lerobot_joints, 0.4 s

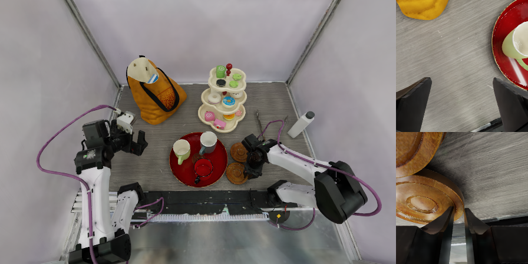R joints 29 71 31 -49 -1 51, 110 -206 24, 1 3 -100, -37 -93 -3, 13. L joints 14 43 51 -52 30 27, 216 288 221, 72 -32 -61, -42 -91 -1, 86. Camera -116 16 854, 50 2 -87, -1 -100 -2
{"right_j1.pos": 28.7, "right_j2.pos": 70.9, "right_j3.pos": 31.0, "right_j4.pos": -48.6, "right_j5.pos": -1.2, "right_j6.pos": 51.0, "right_grip.pos": 15, "left_j1.pos": 14.2, "left_j2.pos": 43.2, "left_j3.pos": 51.3, "left_j4.pos": -52.1, "left_j5.pos": 29.6, "left_j6.pos": 26.7, "left_grip.pos": 99}

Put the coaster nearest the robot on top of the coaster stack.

{"right_j1.pos": 29.1, "right_j2.pos": 62.6, "right_j3.pos": 33.4, "right_j4.pos": -60.4, "right_j5.pos": -0.1, "right_j6.pos": 51.5, "right_grip.pos": 0, "left_j1.pos": 14.2, "left_j2.pos": 43.2, "left_j3.pos": 51.3, "left_j4.pos": -52.1, "left_j5.pos": 29.6, "left_j6.pos": 26.7, "left_grip.pos": 100}
